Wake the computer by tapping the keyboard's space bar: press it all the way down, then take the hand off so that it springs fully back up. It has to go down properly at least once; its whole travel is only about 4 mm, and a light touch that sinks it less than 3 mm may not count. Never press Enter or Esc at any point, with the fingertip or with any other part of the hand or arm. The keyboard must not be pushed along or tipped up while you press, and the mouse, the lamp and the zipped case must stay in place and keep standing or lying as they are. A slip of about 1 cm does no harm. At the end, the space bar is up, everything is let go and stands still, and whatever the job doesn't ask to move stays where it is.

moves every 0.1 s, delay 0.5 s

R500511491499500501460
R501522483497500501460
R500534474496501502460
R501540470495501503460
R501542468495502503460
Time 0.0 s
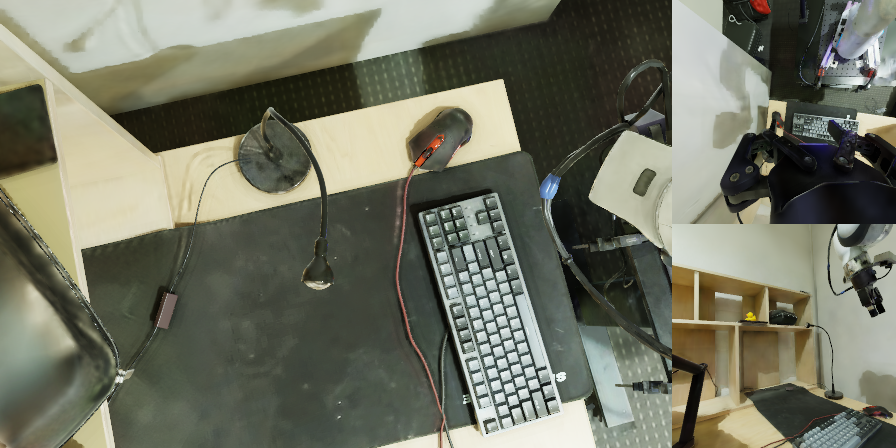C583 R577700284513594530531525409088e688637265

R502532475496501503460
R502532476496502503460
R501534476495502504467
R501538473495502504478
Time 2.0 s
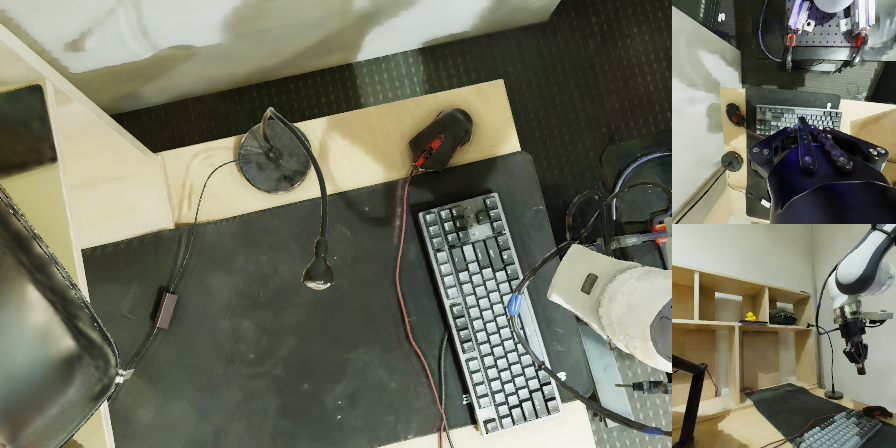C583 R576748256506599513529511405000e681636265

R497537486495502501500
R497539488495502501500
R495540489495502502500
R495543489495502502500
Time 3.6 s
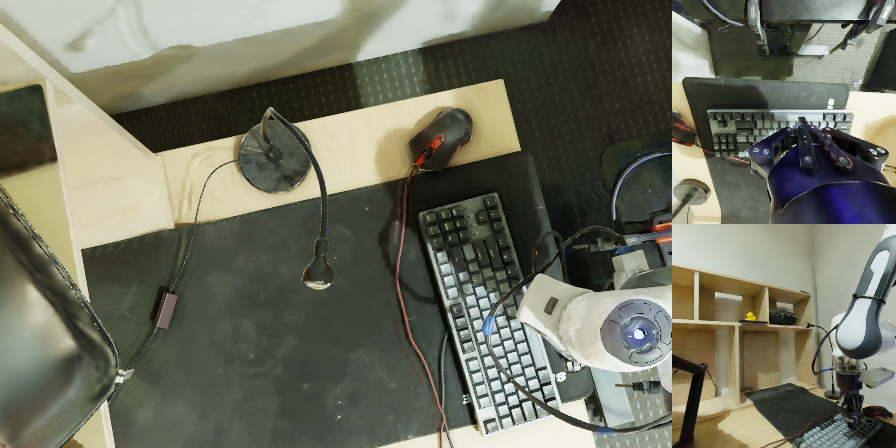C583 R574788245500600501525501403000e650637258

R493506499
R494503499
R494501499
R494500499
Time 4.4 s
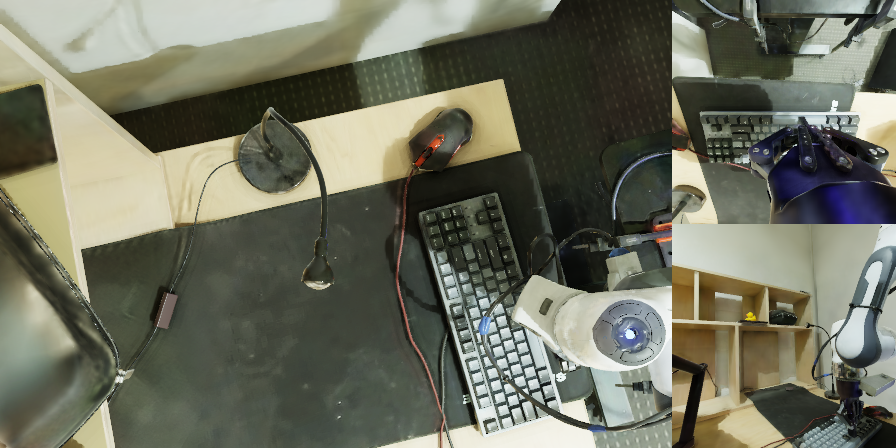C583 R574793245501600501525501403000e645638257

hold
hold
R501507500
R502513500
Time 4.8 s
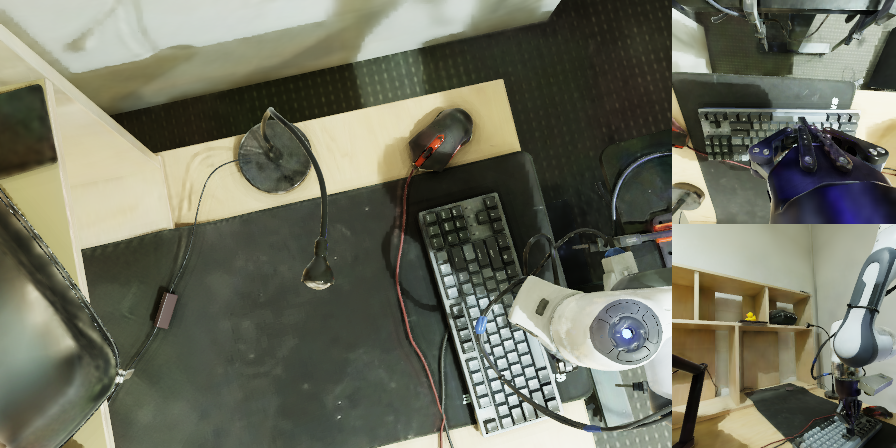C583 R572792244500600500526500403000e644638256

R502515500
R503516500
R502515500
R501512499
R501511499
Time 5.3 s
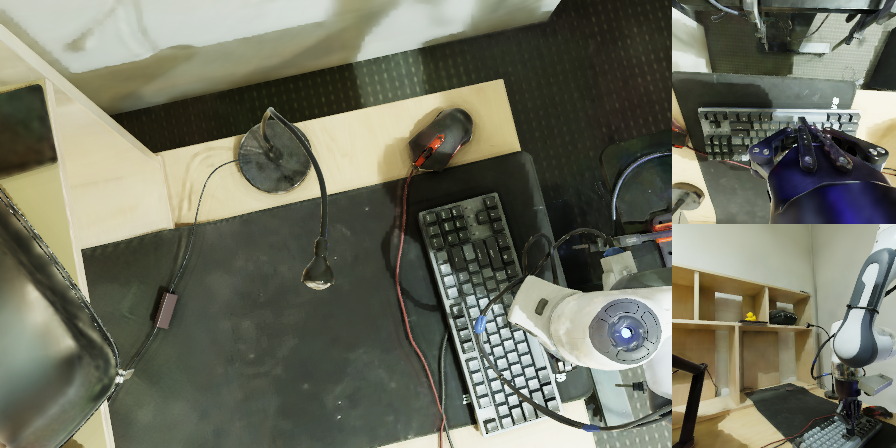C583 R572793244500600500526500403000e643639256

R500509498
R500509498
R500508497
R500508497
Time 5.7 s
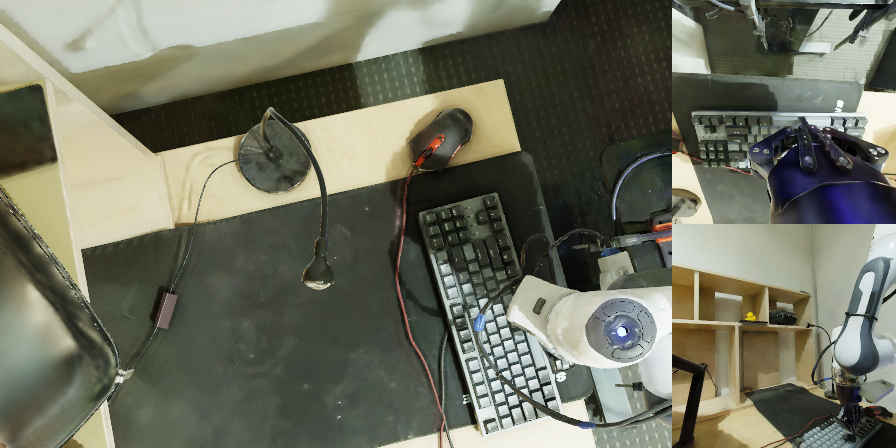C583 R573797245500600500526500403000e639640255

R500506497
R500505497
R500505497
R501505497
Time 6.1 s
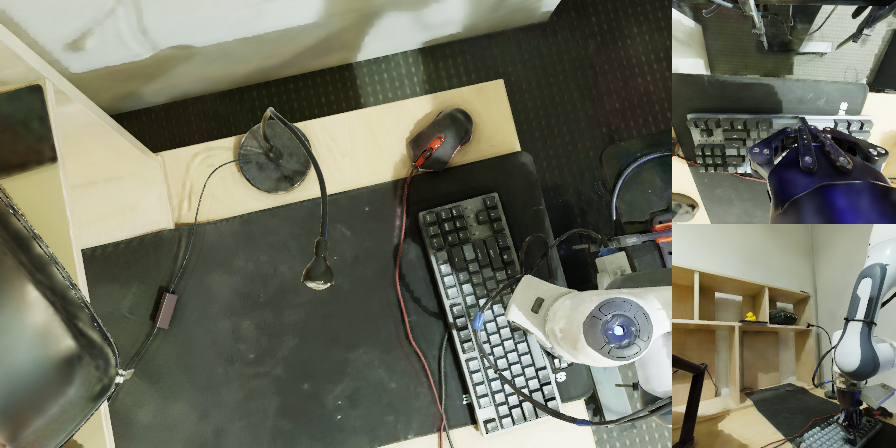C583 R573800245500600500526501403000e637641254

R501505497
R501505498
R501505498
R501505498
R501505498
R501505498
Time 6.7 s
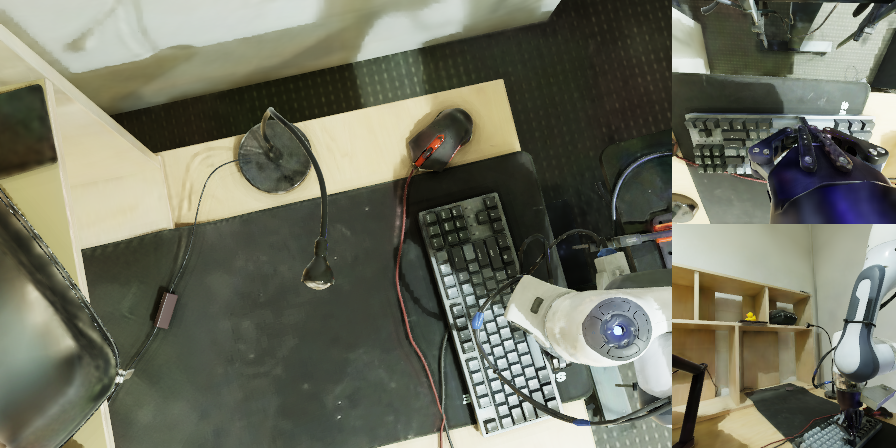C583 R573801245499600500526500403000e636641254

R501505498
R501505498
R501505498
R502490498
R502475498
R505452499500500499540
R509431501500500499540
R517419504500500499540
R525415507500501500540
R525436509501502501540
R524459510501502501540
R521480511502502500540
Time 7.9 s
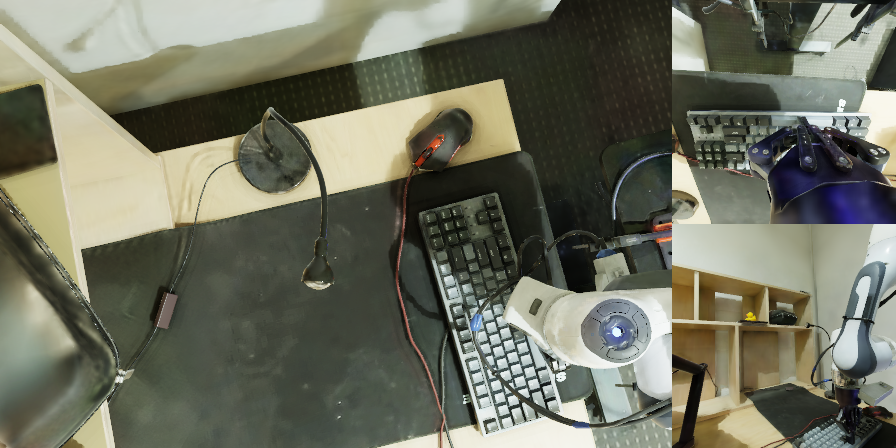C583 R572795244500600500527500404013e643639256

R517492511502502499536
R514496511503502499526
R511495510503502499517
R509494508502502499507
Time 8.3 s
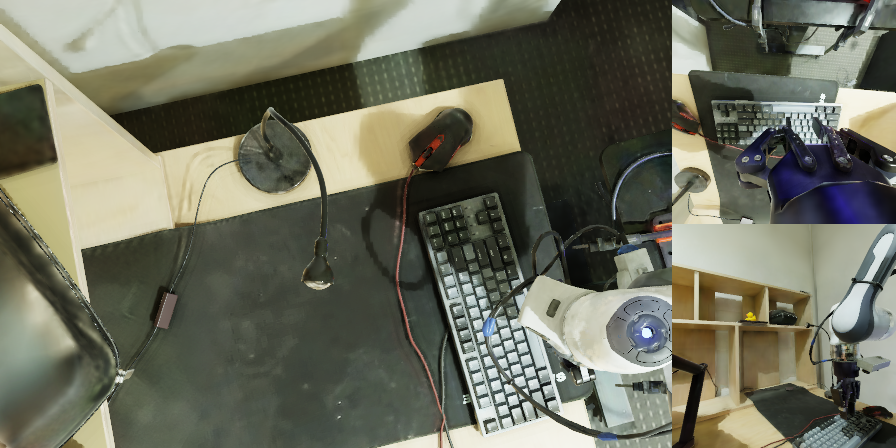C583 R573777243500600498528498404047e659635260

R506493505
R504495502
R502497501
R500500500
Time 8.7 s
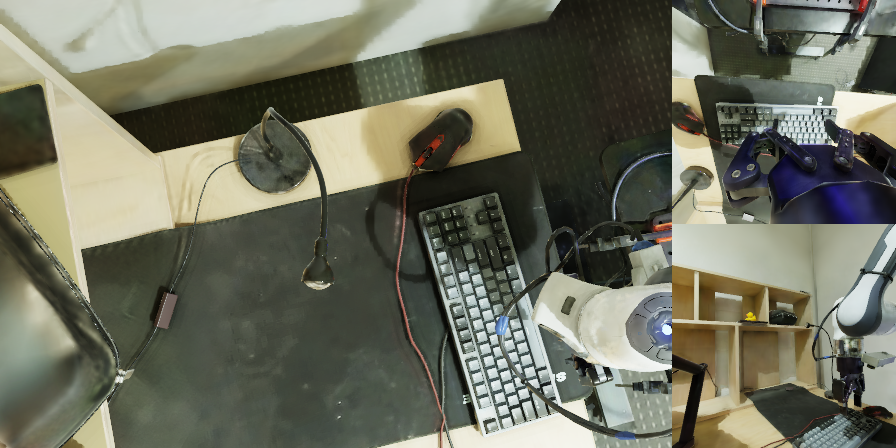C583 R576775244500600499528499404084e665635262

hold
R499502499
R498502499
R498502499
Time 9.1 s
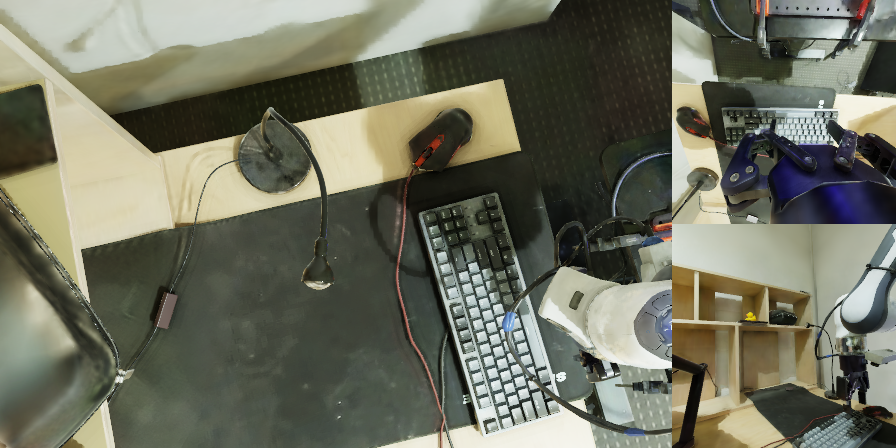C583 R578774246500600500526500403087e668634263

R498502499
R498502499
R498502499
R498502499
R498501499
R497500499
R497500499
R497499499
R498500499
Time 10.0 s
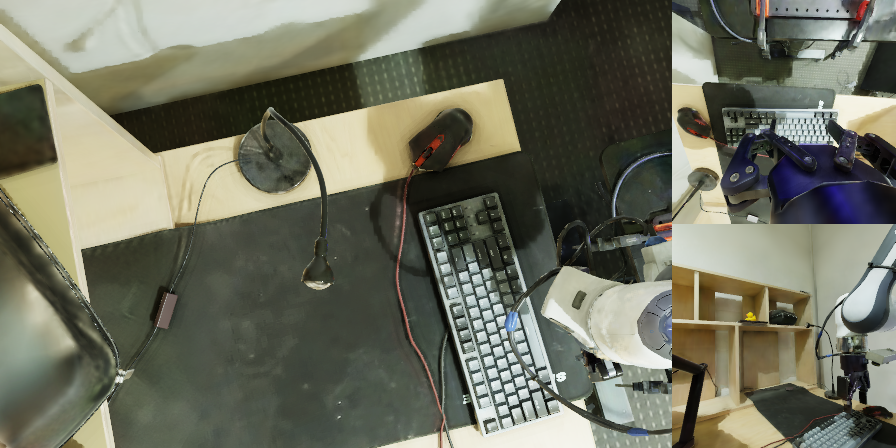C583 R578774246500600500526500403087e669635263

hold
hold
hold
hold
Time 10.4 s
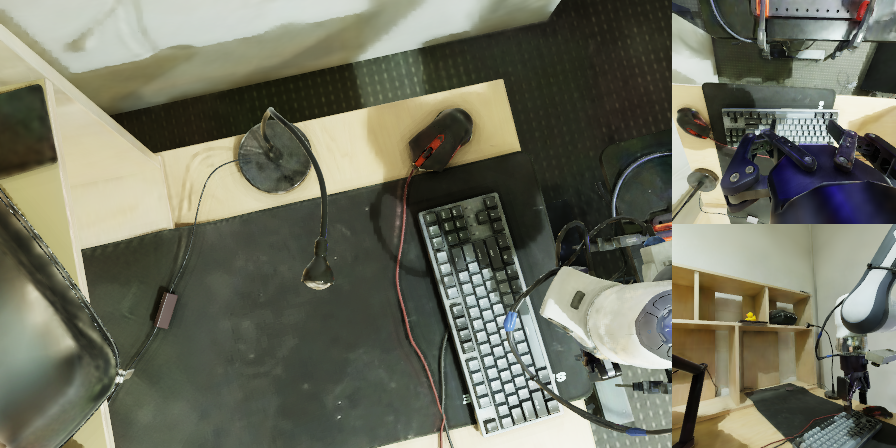C583 R578774246501600500526500403087e668634263

hold
hold
hold
hold
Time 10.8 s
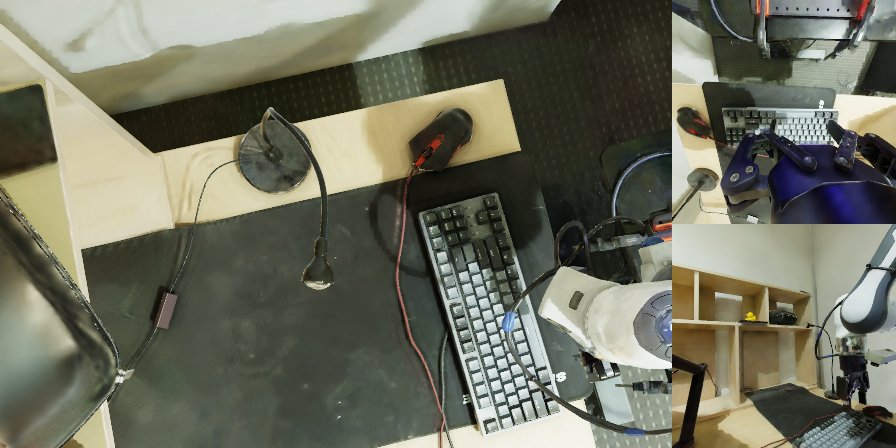C583 R578774246501600500526500403087e668634263

hold
hold
hold
hold
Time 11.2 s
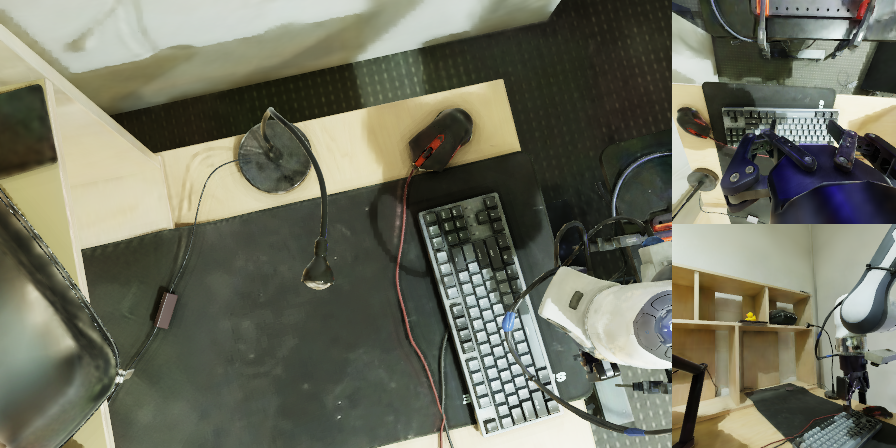C583 R578774246501600500526500403087e668635263

hold
hold
hold
hold
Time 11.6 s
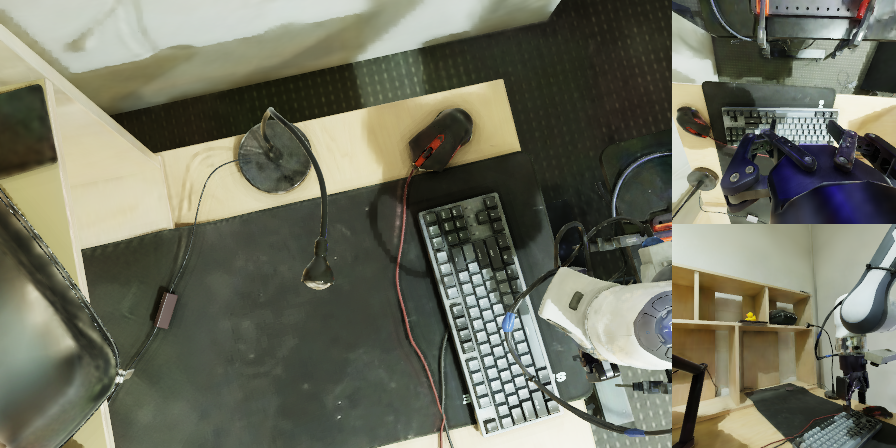C583 R577774246500600500526500403087e668635263

done
